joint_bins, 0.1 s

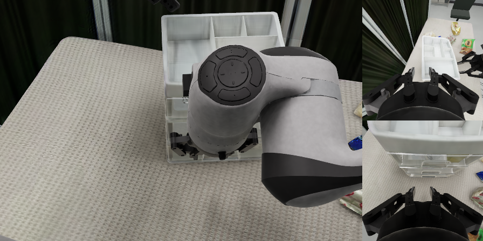R joints 131 -61 -92 -146 -101 117 43, 380 70 127, 40 11 -91, 29 -96 2, 43. L joints -6 3 12 -122 -47 124 62, 584 193 287, 20 -58 -79, -96 -29 -2, 42. Camera -130 0 769, 65 16 -74, 23 -97 0

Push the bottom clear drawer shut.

128 128 128 128 128 128 128 128 128 128 128 128 127 127 128 126
